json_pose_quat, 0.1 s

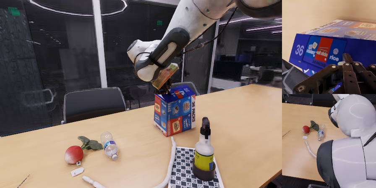R 682 -8 271, 8 -66 -75, 1 75 -66, 0. Camera 56 434 501, 88 -38 -29, -40 -92 -2
{"arm": {"position": [0.682, -0.008, 0.271], "rotation": [0.039, -0.008, 0.934, -0.354], "gripper": 0.000}}

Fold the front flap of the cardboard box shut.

{"arm": {"position": [0.708, -0.018, 0.258], "rotation": [0.034, -0.026, 0.955, -0.294]}}
